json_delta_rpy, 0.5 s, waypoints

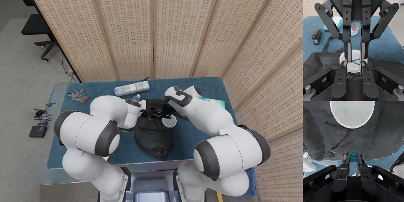R 379 -68 182, -3 57 -82, -100 -5 0, 16. L 382 -49 157, 4 -82 -57, -100 -5 0, 23. Camera -96 2 1160, 51 0 -86, 0 -100 0

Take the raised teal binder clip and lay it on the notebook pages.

{"right": {"position": {"x": 0.1, "y": 0.2, "z": 0.4}, "rotation": {"roll": 0.0, "pitch": -0.1, "yaw": 0.0}, "grip": 0.07}, "left": {"position": {"x": -4.0, "y": 0.9, "z": -2.0}, "grip": 0.44}}
